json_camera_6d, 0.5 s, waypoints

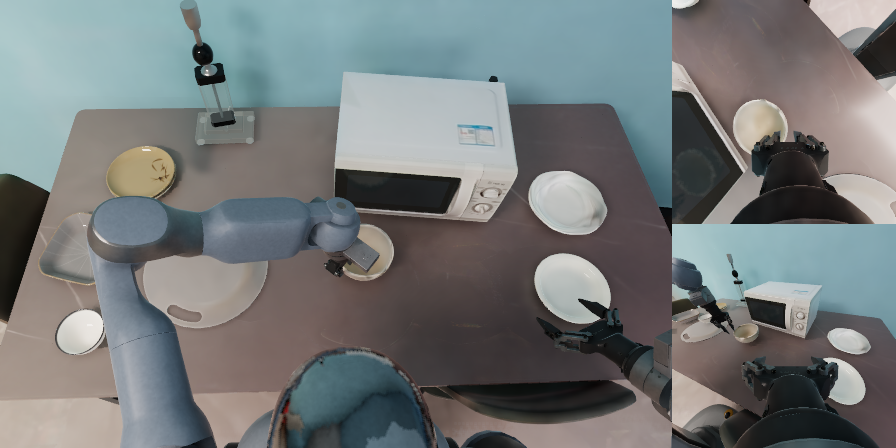R 449 172 907, -34 -35 87, 92 -31 24, 103. L 22 110 1110, 8 36 93, -62 75 -24, 31. Camera 1121, 2 -48 -87
{"right": {"position": [0.449, 0.172, 0.907], "rotation": [-0.191, -0.885, -0.425, 0.920, -0.313, 0.237], "gripper": 0.103}, "left": {"position": [0.022, 0.110, 1.110], "rotation": [0.780, 0.557, -0.287, -0.621, 0.747, -0.238], "gripper": 0.031}}

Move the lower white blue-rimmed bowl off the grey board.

{"right": {"position": [0.449, 0.172, 0.907], "rotation": [-0.191, -0.885, -0.425, 0.920, -0.313, 0.237], "gripper": 0.103}, "left": {"position": [-0.110, 0.049, 1.123], "rotation": [0.876, 0.461, -0.141, -0.482, 0.846, -0.230], "gripper": 0.030}}
